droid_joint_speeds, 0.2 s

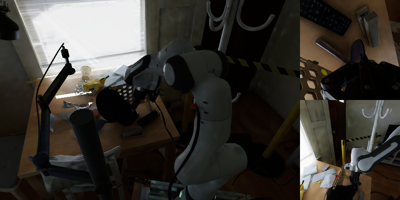R joints 24 20 11 -120 26 135 -65, 435 378 128, -23 30 -92, -95 12 28, 2. Camera -404 153 986, 74 11 -66, 14 -99 0

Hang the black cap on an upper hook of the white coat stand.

[0.00, -0.01, 0.00, 0.01, 0.00, -0.02, 0.00, 1.00]
